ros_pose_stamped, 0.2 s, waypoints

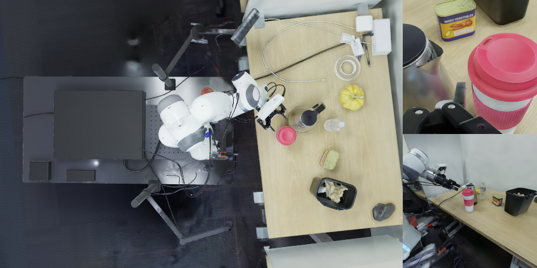R 389 38 201, 63 -61 -48, -71 -71 -2, 77. Camera 54 -12 1997, -2 0 -100, 100 1 -2
pose: {position: {x: 0.3893, y: 0.0379, z: 0.2009}, orientation: {x: 0.794, y: -0.334, z: 0.474, w: 0.186}}
gripper: {position: 0.0768}

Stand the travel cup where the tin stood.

pose: {position: {x: 0.3785, y: 0.0406, z: 0.1690}, orientation: {x: 0.792, y: -0.315, z: 0.489, w: 0.185}}
gripper: {position: 0.0761}
